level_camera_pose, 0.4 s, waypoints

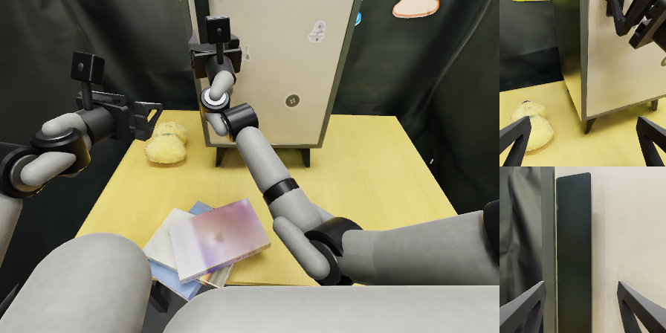R -93 189 602, -27 -41 87, 95 0 30, 59. L -225 269 438, 35 21 91, 93 0 -36, 89. Base. Camera 679, 0 72 70, 100 0 0
R477547400473459587595500530059 L444567360535521591593500464089 B500500500

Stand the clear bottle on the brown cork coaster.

R479551390472458586595498530060 L444567360535521591593500464090
